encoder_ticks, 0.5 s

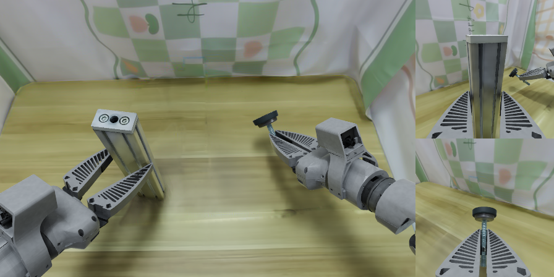R joints -83 -21 -6 -129 13 -55 15, 545 -110 99, 73 40 -56, 47 -88 -1, 10. L joints 112 23 -22 -140 -21 28 -32, 450 185 192, 79 -51 -34, -54 -84 0, 66. Camera 232 47 637, 51 0 -86, -2 -100 -1
1104,1805,1985,576,2192,1421,2220,10,3320,2305,1802,456,1811,2372,1682,66

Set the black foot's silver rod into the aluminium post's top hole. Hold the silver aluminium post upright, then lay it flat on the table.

1013,1814,2013,551,2213,1628,2273,0,3320,2305,1803,457,1811,2371,1682,25
